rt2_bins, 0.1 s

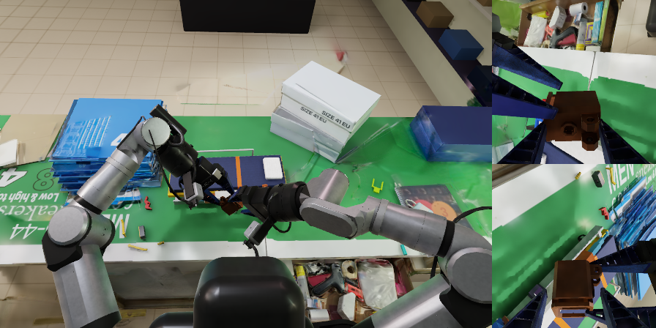R 367 -19 211, 25 64 -73, 29 66 69, 52. L 393 9 204, -33 -66 -67, -19 75 -64, 50. Camera -5 -1 922, 59 -6 -81, -4 -100 4

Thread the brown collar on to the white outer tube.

0 128 129 127 128 128 128 124 128 128 128 128 128 128 239
